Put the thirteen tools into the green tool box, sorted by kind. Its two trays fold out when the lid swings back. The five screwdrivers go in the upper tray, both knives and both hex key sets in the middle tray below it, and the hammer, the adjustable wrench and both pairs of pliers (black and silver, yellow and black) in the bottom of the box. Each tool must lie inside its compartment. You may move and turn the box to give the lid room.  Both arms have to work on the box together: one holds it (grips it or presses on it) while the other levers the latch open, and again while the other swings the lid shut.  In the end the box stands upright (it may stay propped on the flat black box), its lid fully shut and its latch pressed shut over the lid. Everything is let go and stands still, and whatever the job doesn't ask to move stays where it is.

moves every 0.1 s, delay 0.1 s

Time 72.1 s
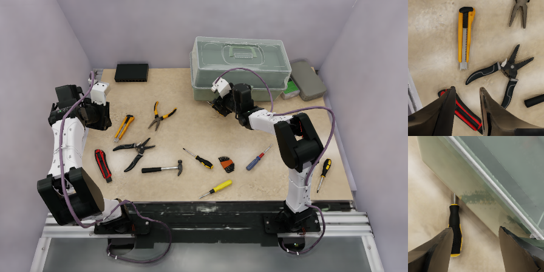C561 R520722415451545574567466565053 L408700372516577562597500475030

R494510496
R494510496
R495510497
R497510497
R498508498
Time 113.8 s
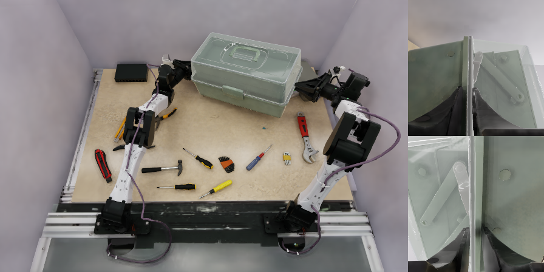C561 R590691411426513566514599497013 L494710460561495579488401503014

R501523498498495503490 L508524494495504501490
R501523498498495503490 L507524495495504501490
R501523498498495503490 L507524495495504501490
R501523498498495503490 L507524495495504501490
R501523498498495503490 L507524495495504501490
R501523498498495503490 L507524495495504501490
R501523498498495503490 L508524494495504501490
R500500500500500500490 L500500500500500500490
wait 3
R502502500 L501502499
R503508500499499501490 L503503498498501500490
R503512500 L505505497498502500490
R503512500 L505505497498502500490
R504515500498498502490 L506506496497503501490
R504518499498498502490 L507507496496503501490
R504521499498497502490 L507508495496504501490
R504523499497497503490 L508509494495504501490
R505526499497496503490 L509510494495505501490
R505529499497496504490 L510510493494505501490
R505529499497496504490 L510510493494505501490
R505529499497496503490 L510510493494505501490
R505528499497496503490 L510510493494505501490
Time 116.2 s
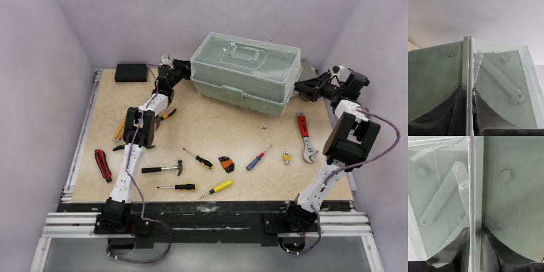C561 R590691411426513566514599497013 L494710460560495579488401502014

R505527499497496503490 L510510493494505501490
R505527499497496503490 L510510493495505501490
R505527499497496503490 L510510493495505501490
R505527499497496503490 L510509493495505501490
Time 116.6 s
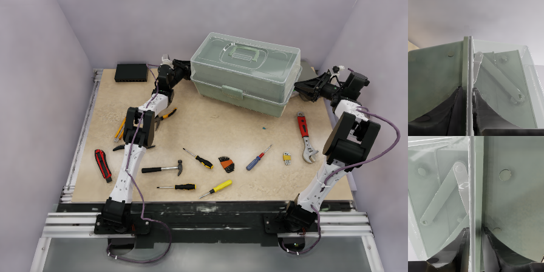C561 R590691411425513565514599497013 L494710460560495579488401502014

R505527499497497503490 L510509493495505501490
R505527499497497503490 L510509493495505501490
R505527499497497503490 L510509493495505501490
R505527499497497503490 L510510493495505501490
R505527499497497503490 L510510493494505501490
R505527499497497503490 L510510493494505501490
R500500500500500500490 L500500500500500500490
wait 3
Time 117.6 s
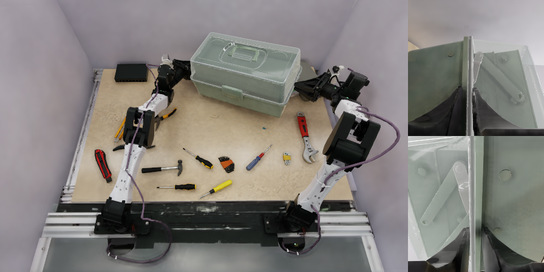C561 R589690410425513565514599497013 L493710461560494580488401502014

R502506500 L503502498
R504510500499499501490 L505503497498502500490
R505514500 L506504497497502500490
R505517500498499502490 L507505496497503500490
R505520500498498502490 L508506495496503500490
R506523500497498502490 L509507494496504500490
R506524499497498503490 L509507494495504501490
R507526499497498503490 L510508493495505501490
R507529499497497503490 L511509493494505501490
R507530499497497503490 L511510492494505501490
R507530499497497503490 L511509493494505501490
R507530499497497503490 L511509493494505501490
R507530499497497503490 L511509492494505501490
R507529499497497503490 L511509492494505501490
R507529499497497503490 L511509493494505500490
R507529499497497503490 L511509492495505500490
R507529499497497503490 L511509492495505500490
R507529499497497503490 L511509492495505500490
R507529499497497503490 L511508492495505500490
R507529499497497503490 L511509493495505501490
R507529499497497503490 L511509493495505501490
R507529499497497503490 L511509492495505500490
R507529499497497503490 L511508492495505500490
R500500500500500500490 L500500500500500500490
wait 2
R501502500
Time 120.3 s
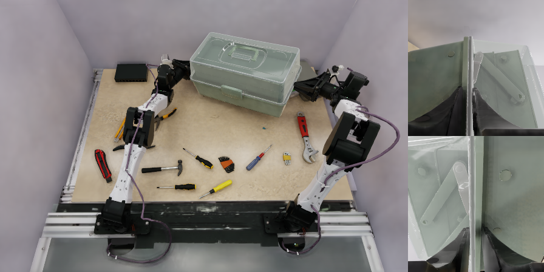C561 R589690410425512565514599497013 L493710461560494580488401502014

R502503500
R502504500 L502501499
R503504500 L502501499
R503504500 L502504499499500500527
R504504500 L502507499499500500527
R504504500 L502510499499500500525
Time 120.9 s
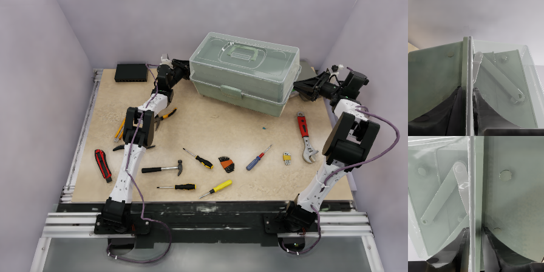C561 R588689410425512564514599497014 L493709461560493580488401500038

R506505500 L502515500
R507506500 L503517500496501499500
R507506499 L503517500496501499539
R508506499 L503516500496501499539
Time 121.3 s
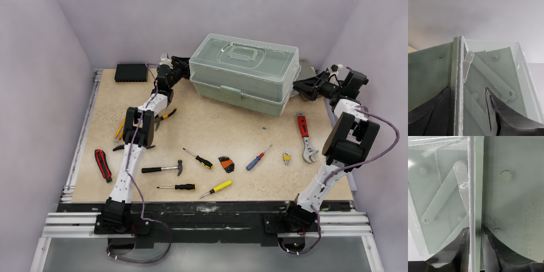C561 R588689410425512564513599497014 L493707461560491580489401497051

R508506499 L503520500494501499529
R508506499 L504533500490501501500
R508505499 L504534500490501502500
R508505499 L504533500491501502500
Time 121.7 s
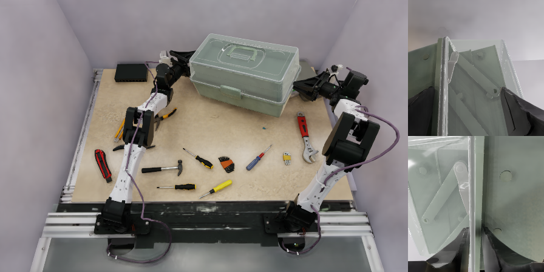C561 R588689410425512564513599496014 L492704461560487579487401494080

R508505499 L504533500491501502500
R508506499 L504532500491501502500
R507505499 L503532500491501502500
R507505500 L503532500491501502500
R507504500 L503531500491501502500
R506504501 L502530501491501502500
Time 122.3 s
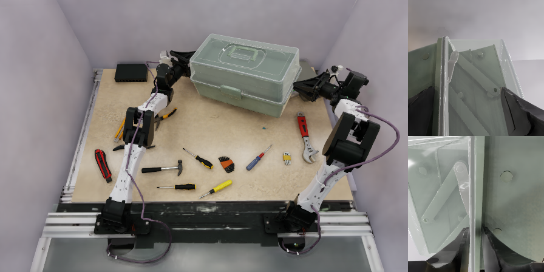C561 R588690410424513564513599495014 L493704460560487579487401494080

R505503501 L501529501492500502500
R504503502 L500526502493500502500
R503503503 L498521502494499502500
R503503503 L497516503496498502500
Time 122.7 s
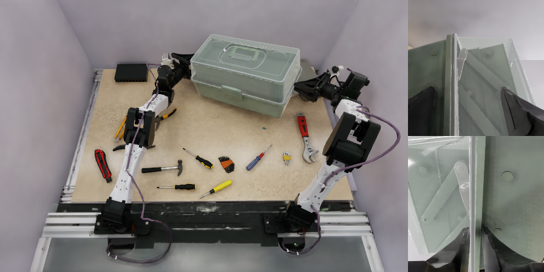C561 R589690409424513564513599495014 L494709460562490578485401500080

R503503503 L496512503497498503500
R503503503 L495511503498497503500
R502502502 L495509503499497502500
R502502502 L495507504500497502500
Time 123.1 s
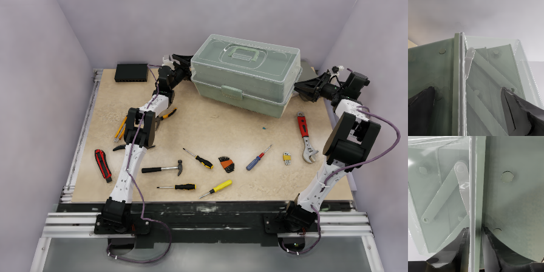C561 R589690409424512564512599496014 L495711459562493578487401502080

R501501502 L494501504
R501501502 L494498504
R501501502 L494498504
R501501502 L495498503
